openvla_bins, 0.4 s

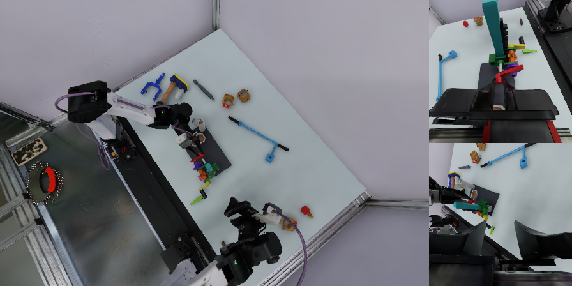R 95 219 731, 14 -62 77, 77 56 31, 71. L -64 43 877, 56 83 6, -83 56 0, 17. Camera 955, 0 -26 -97

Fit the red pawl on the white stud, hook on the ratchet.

128 128 128 128 128 128 214 130 129 128 128 128 128 4
